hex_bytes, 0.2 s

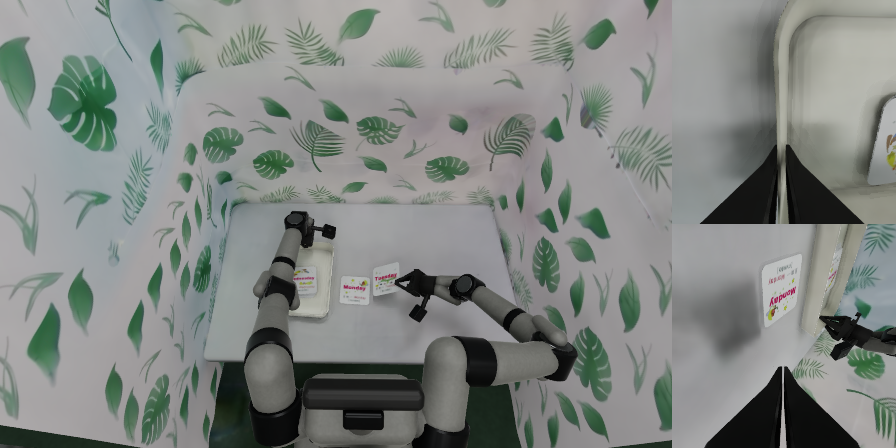R 170 1142 517, -76 56 34, -59 -80 0, 1. L -134 1213 698, 0 100 -5, -8 -5 -100, 5. Camera 1242, -2 84 54, 100 2 0

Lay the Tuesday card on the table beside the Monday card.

7F66BE7EE81D7F3802FF8800800800800800800FFF
